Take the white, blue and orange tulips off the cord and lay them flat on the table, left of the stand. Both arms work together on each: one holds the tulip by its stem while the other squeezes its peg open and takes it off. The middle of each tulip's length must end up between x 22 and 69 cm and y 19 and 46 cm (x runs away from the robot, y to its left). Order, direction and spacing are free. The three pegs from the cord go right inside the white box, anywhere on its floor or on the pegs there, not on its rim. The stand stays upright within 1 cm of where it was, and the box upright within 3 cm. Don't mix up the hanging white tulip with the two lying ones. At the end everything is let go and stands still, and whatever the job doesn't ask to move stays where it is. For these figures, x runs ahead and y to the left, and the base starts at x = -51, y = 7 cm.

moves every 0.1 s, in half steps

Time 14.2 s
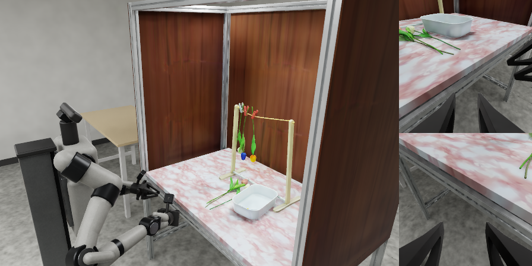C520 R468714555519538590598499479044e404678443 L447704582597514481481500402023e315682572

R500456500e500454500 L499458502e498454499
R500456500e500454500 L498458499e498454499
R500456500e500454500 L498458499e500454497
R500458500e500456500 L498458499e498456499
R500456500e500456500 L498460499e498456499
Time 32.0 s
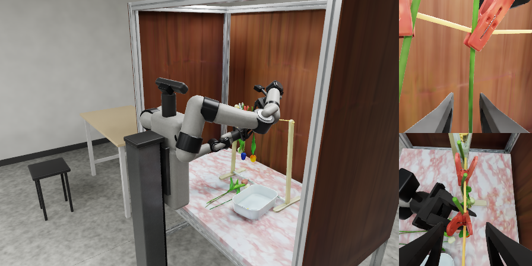C520 R576613641456570555578500563044e561591533 L577634646591467526526496404027e453667604

R496508504 L507490495
R495504503 L501492496
R496502502 L500494497
R496502502 L500494497
R497504503 L498494496
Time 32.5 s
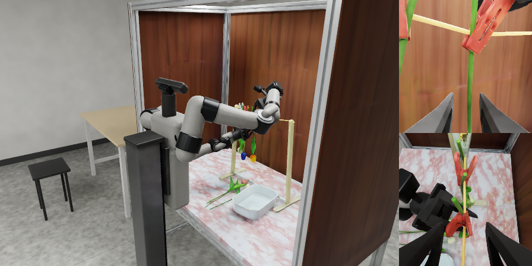C520 R576613641456571555578500563044e561591533 L577634646591467526526497403027e454666604

R497502503 L500496497
R496502502 L500496497
L500496497
hold
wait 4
L500498500499500499473
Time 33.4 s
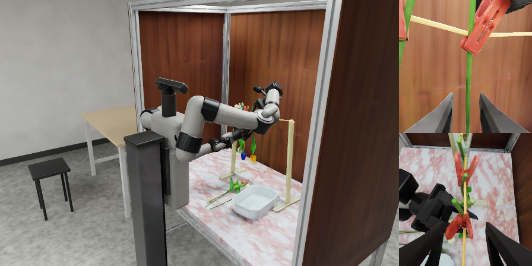C520 R575613641456571555578499563044e561591534 L578634646591466525526497403020e454666604

L500496500499500499473
L500496500500500500486
hold
hold
hold
